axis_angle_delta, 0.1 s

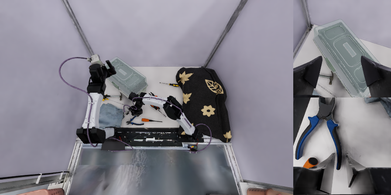R 191 137 25, -33 40 -85, 85 52 -8, 25. L 397 325 373, 96 12 -24, 19 -95 25, 86. Camera -177 29 982, 49 2 -87, 1 -100 -2

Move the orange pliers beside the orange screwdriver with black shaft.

right position: -0.1 -0.2 1.2; rotation: -0.66 -0.75 0.03 0.2; gripper: 2.6
left position: 0.0 0.0 0.0
